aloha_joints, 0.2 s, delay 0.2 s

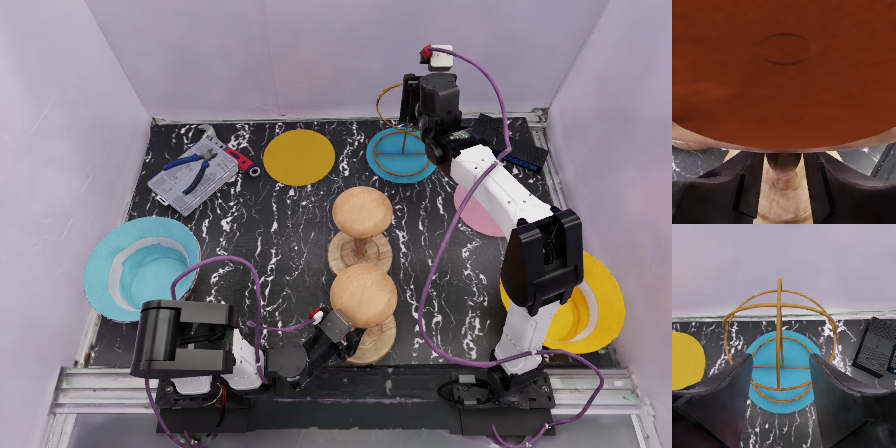R joints 20 108 94 -2 20 6, 554 -153 273, 97 0 -26, 0 -100 0, 50. L joints -86 95 10 84 -40 0, 126 -17 104, 68 -73 -2, -73 -68 0, 31. Camera -156 16 958, 50 2 -86, 0 -100 -2
[-1.510, 1.661, 0.173, 1.470, -0.697, -0.004, 0.36, 0.357, 1.886, 1.645, -0.035, 0.343, 0.105, 0.58]

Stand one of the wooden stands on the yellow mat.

[-1.505, 1.406, 0.210, 1.165, -0.684, -0.011, 0.00, 0.357, 1.886, 1.645, -0.035, 0.343, 0.105, 0.58]
